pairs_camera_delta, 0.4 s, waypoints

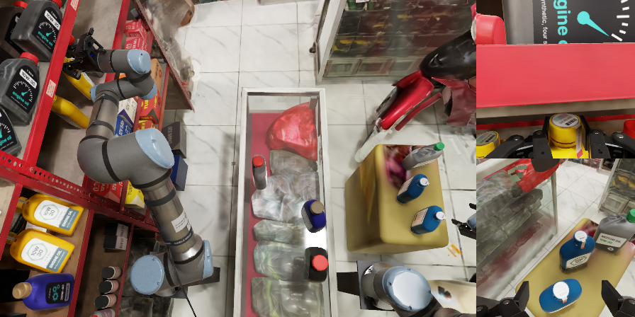R 797 195 1122, -31 -20 93, 80 -59 14, 88. L -613 -340 1085, -97 -8 21, 15 -93 33, 38. Camera 1246, -10 -34 -93

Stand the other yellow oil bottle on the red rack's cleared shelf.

R: position x=+0 y=+0 z=+0 rotation rx=+0.0 ry=+0.3 rz=-0.1 grip=-1 | L: position x=-21 y=+4 z=+16 rotation rx=-0.2 ry=-0.2 rz=+0.0 grip=-38
